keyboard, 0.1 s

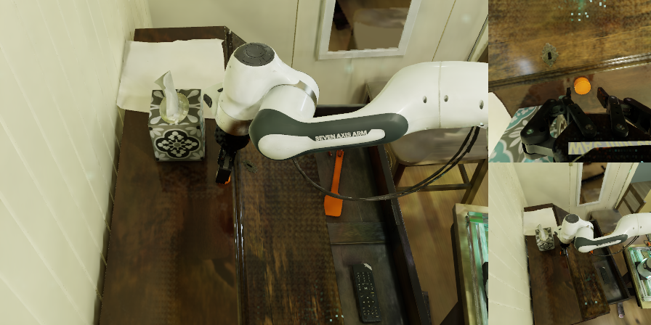R -49 948 714, -19 98 0, -12 -2 -99, 54. Camera 1374, 0 79 61, 100 0 0

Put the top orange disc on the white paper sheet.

> f3
